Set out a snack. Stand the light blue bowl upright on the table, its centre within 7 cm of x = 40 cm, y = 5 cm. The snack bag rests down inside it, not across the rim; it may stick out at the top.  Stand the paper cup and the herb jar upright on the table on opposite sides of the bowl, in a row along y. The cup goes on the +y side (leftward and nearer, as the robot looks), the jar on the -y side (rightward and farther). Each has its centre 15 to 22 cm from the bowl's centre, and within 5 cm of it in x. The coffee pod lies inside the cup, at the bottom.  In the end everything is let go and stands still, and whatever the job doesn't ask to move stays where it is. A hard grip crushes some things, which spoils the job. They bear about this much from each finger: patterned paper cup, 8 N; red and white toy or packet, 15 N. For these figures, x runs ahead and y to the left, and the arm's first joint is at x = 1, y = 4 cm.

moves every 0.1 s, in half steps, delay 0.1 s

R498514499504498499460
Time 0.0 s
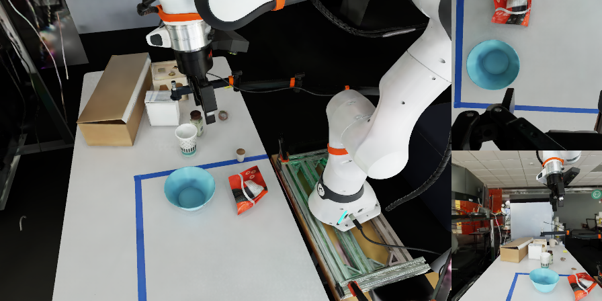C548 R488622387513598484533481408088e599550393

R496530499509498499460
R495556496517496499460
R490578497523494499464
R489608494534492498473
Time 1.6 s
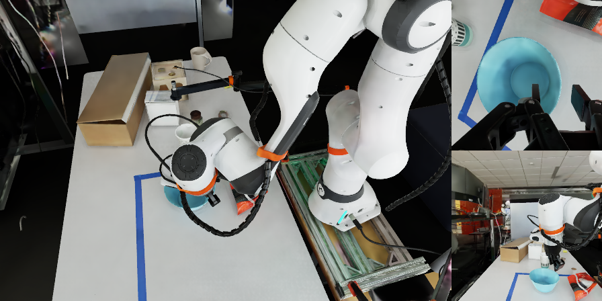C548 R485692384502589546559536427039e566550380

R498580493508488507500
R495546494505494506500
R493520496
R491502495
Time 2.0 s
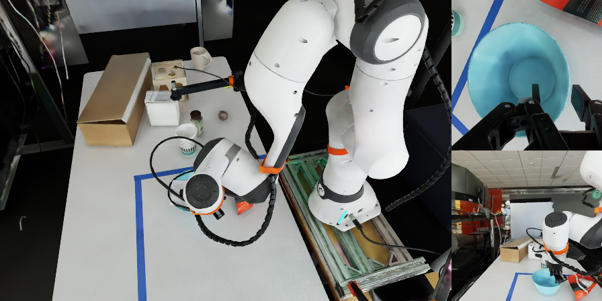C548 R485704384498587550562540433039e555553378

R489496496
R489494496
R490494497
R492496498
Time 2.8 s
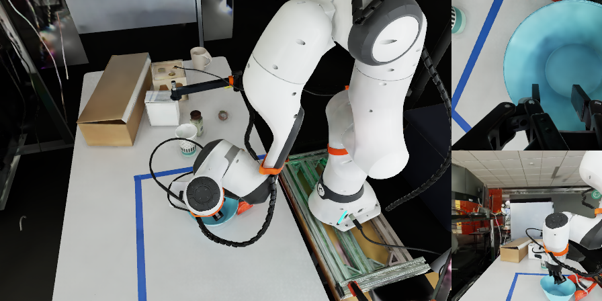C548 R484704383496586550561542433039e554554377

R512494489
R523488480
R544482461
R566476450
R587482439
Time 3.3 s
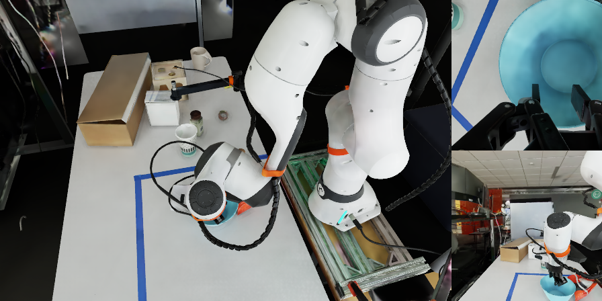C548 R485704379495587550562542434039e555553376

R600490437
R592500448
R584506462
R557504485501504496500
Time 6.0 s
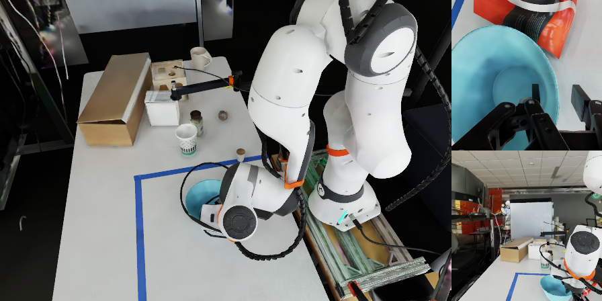C548 R504718376497586551563541435039e550556373

R482520496496502505500
R484518497496502505461
R486518498497502503461
R490516499497502503464
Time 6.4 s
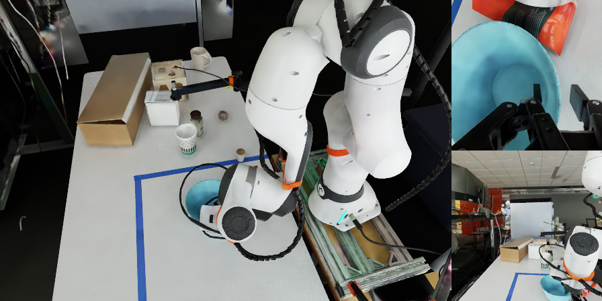C548 R502718376497586551563542434031e548557372

R492514499497502501473
R496508501497500501483
R497504501498500499491
R500500500498500499495
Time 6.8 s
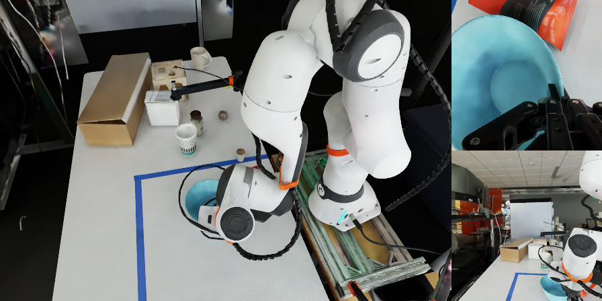C548 R501720376496586550562542433005e547558372

R502500501498500499495
R502500501500500500495
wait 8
R503482499
R503466499
R503442490500498500495
R505420485501494498495
R509412465501486498495
R518412451503480499495
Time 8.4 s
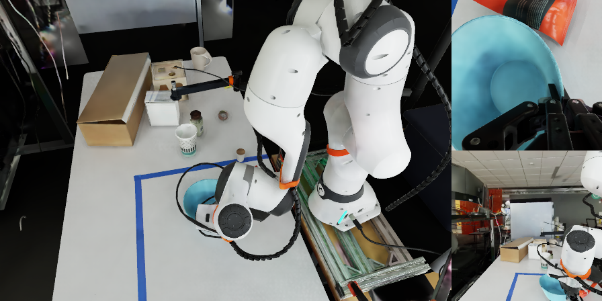C548 R500717374496587549562540433005e550556373

R526424426504472499495
R530438407506466500495
R530460411506468500495
R529478423507472498495
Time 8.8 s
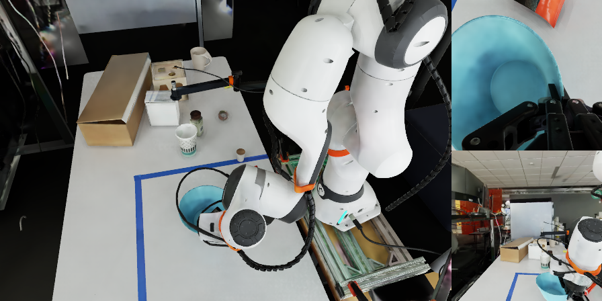C548 R500709362488588547570540442005e558553372

R522504450507480498495
R514524469507488498495
R507538483507492498495
R501548490504496499495
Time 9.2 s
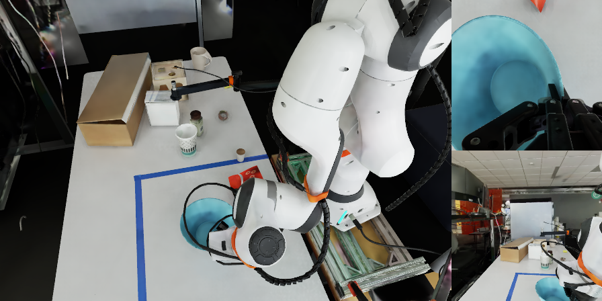C548 R504711354484587546576541450005e558554369

R497546489
R495540490
R492534491
R490530491
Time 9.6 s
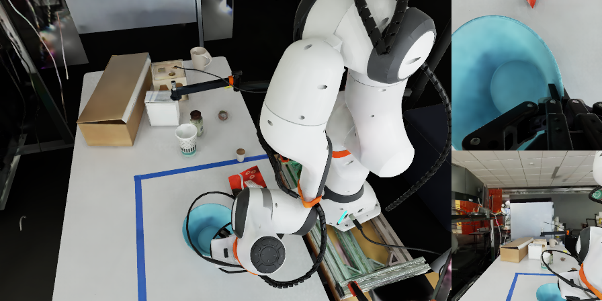C548 R504718354484587546577540451005e551557366

R490518491
R492508491
R496504492
R496504492
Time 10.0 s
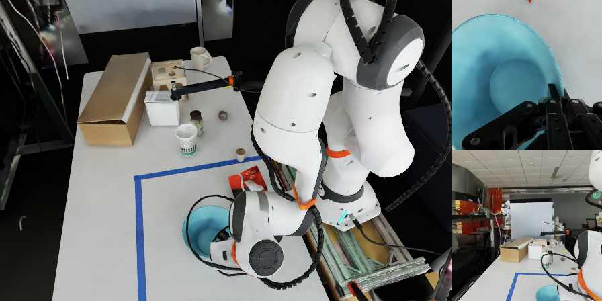C548 R504720353484587546577541451005e548559365

R496504492502500501526
R496504492502500501526
R496504492502500501525
R498500493502500501515
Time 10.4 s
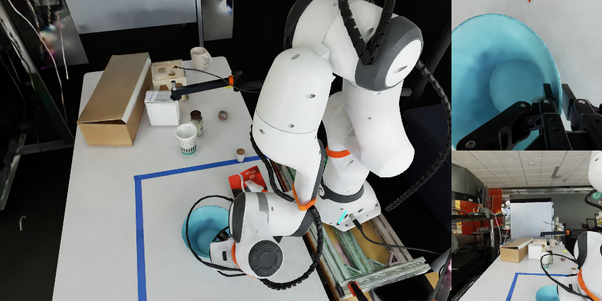C548 R504721353484587547577540451019e548559365

R497496495502500501507
R498494499
R499492502
R501494504
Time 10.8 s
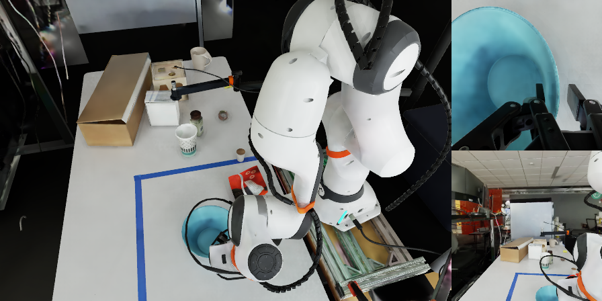C548 R503722352484587546577540451031e547560364

R503494505
R503494505
R503494503
R502494501
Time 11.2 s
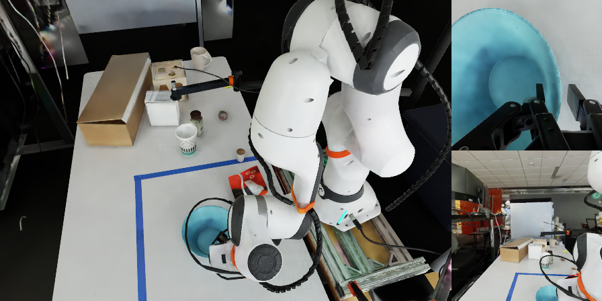C548 R503721352484587547577541451031e547560364

R502494501
R500494500
R500496500
hold
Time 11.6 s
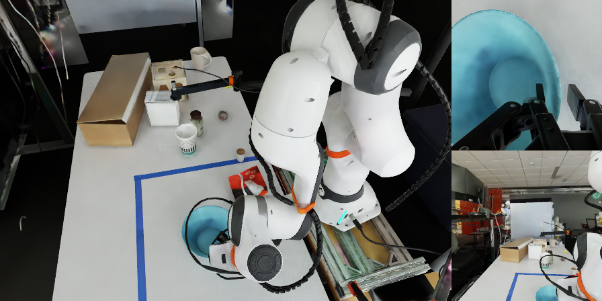C548 R503721352484587547577541451031e547559364

hold
hold
hold
hold
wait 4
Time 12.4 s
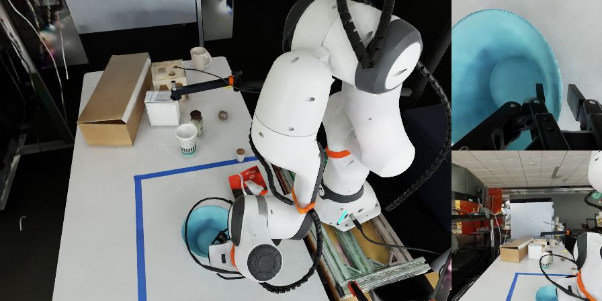C548 R503721352484587547577541451031e547559364

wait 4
R502486492
R507472485
R510448474
R511430466
R510426470501496503500
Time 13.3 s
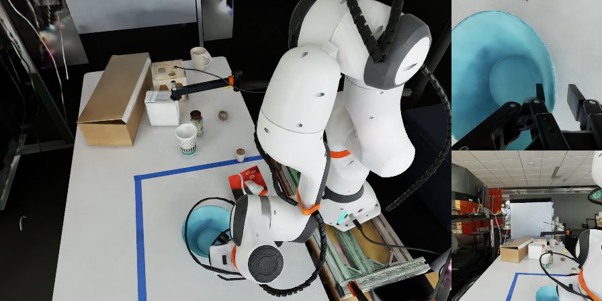C548 R505717350485587547577540451031e551557365

R507430479502494501500
R499440504505492497500
R490450526508488494500
R472458562515482486500
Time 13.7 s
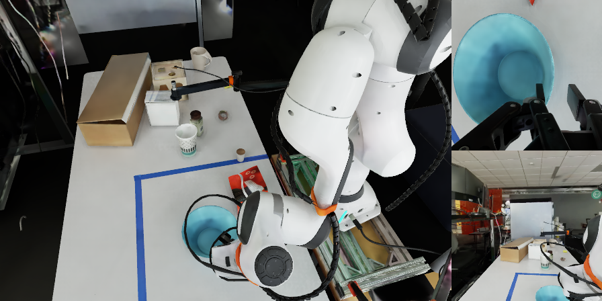C548 R505707347484586548579540454031e560553367

R459464590521476481500
R444474623525472474540
R433484644528468471540
R425498657531466470540
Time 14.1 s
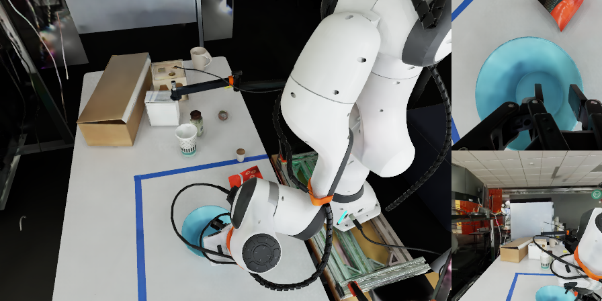C548 R501701360487582556588536468038e563552371

R424508660533466470540
R425520657533468470537
R422532653533470470528
R418540650534472473520
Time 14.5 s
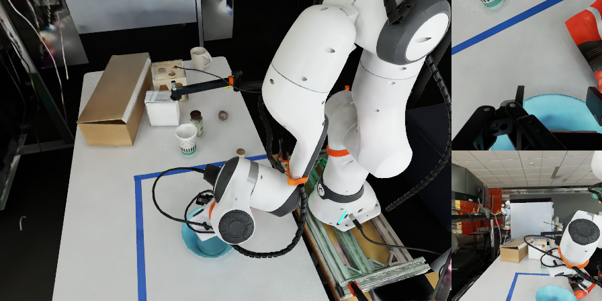C548 R492699384488573567596526489072e558553374

R414546651533474475511
R412552652534476477500
R412554652534476477500
R411558654535478482500
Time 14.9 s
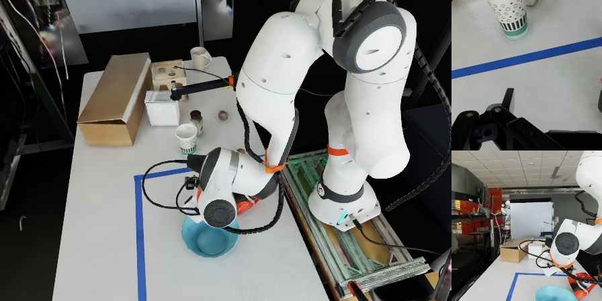C548 R483702407488562577599514505088e547557376

R413560655535478484500
R419558642531482487500
R425556631529484488500
R436550603521486492500
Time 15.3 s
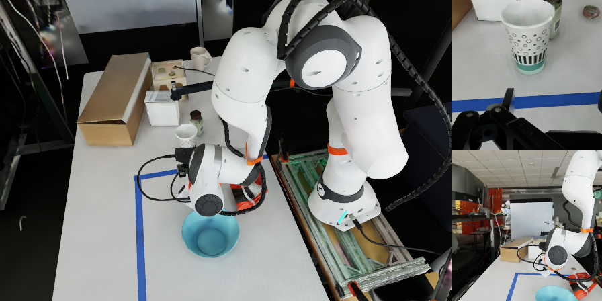C548 R474706429485550586599504515088e534565377

R445544581516488495500
R458536552511490497500
R469528532507492498500
R477524518504494499500
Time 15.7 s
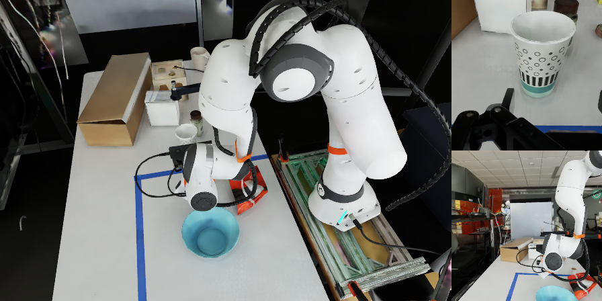C548 R469709439483543589598500519088e527571378

R481522515
R483520514
R483520514
R488518513
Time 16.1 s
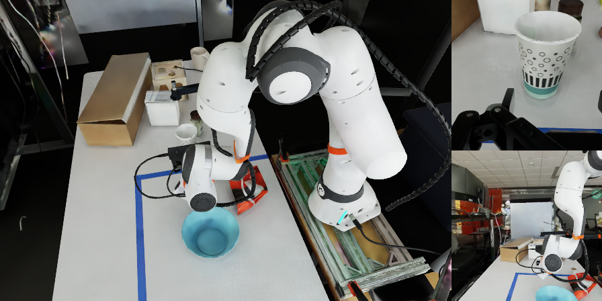C548 R467710440482542589598499521088e526572378

R493516510
R496510507
R497506501
hold
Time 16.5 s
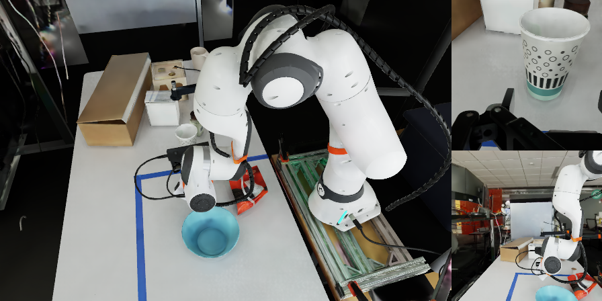C548 R466712442481541589598498522088e524574378

R501498496
R501498496
R501498496
R501498496
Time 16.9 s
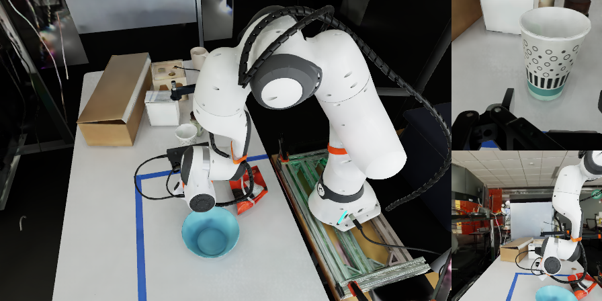C548 R466713442481541589598499521088e523575378

R503498497
R503498497
R503498497
R503498497
R503496499
R503496499
R503496499
R503496499
R504498499
R504498499
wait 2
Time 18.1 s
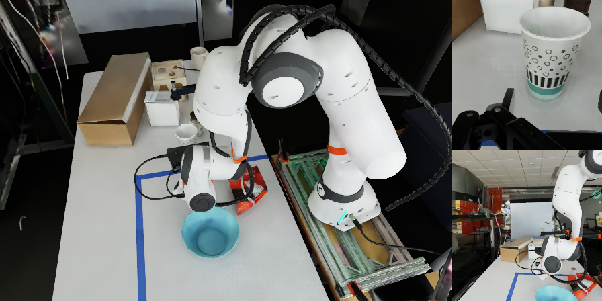C548 R466712442481542589598499521088e524574378

hold
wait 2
R492508531
R485516560
R480524588
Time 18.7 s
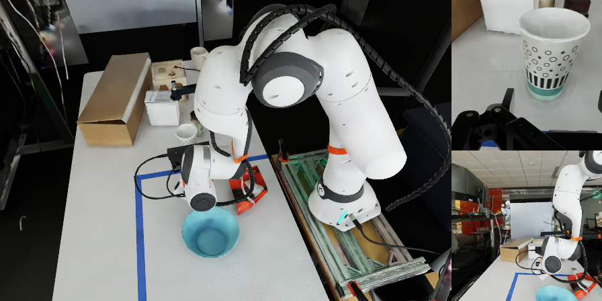C548 R466712443480542589598499522088e524574379

R475534603
R473538592
R472538575
R474536555
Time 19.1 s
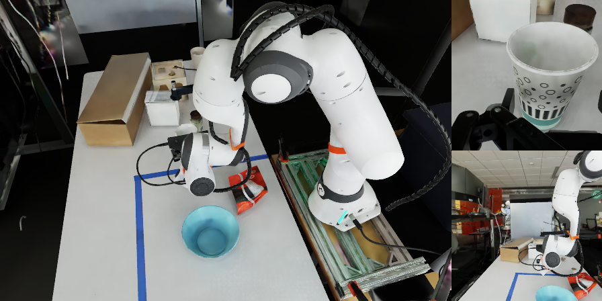C548 R465713456481542589598498522088e522576384

R474532542
R478528529
R481524519
R483520514499500502488
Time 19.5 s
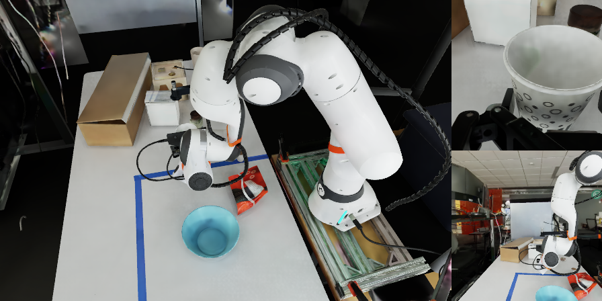C548 R463715461481542589598498522088e520578386

R486518510499500502488
R486516510499500502491
R490516512
R493512508
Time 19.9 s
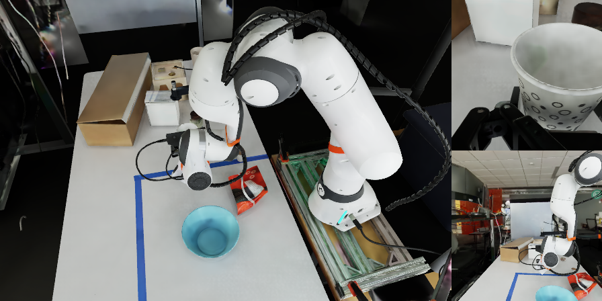C548 R462716461481542588598499522076e519580386

R496508505
hold
hold
R501496498
